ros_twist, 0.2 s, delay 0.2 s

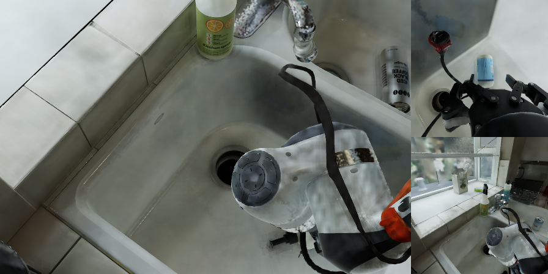R 340 190 -141, -28 -37 -89, -81 58 1, 88. Camera 362 509 665, 28 -35 -89, -78 -62 0

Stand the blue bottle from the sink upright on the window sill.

twist: {linear: {x: -0.001, y: 0.000, z: 0.002}, angular: {x: 0.00, y: 0.00, z: 0.00}}
gripper: {position: 0.088}
